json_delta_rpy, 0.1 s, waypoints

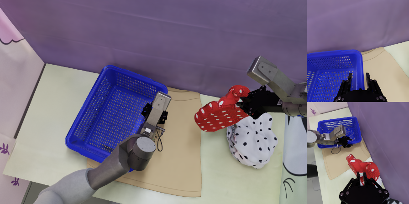R 438 -160 353, 19 55 -82, 95 -31 1, 9. L 456 77 105, 79 -4 -61, -16 -98 -13, 40. Camera 113 7 1063, 35 9 -93, 25 -97 0

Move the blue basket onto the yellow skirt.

{"right": {"position": {"x": 0.0, "y": 0.8, "z": 0.4}, "rotation": {"roll": 0.1, "pitch": 0.0, "yaw": 0.1}, "grip": 0.00}, "left": {"position": {"x": -0.2, "y": 0.9, "z": 25.0}, "rotation": {"roll": -0.1, "pitch": 0.1, "yaw": -0.1}, "grip": 0.57}}
